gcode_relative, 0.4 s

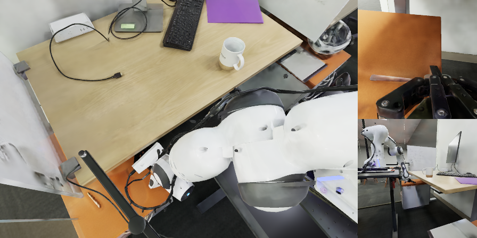R 507 438 -199, 90 19 -39, 21 -98 0, 1. Camera 163 445 676, 37 -26 -89, -56 -83 1

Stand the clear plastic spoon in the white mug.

G91 G1 X10.6 Y-1.6 Z-1.0 A-0.1 B0.4 C0.0 S0.5
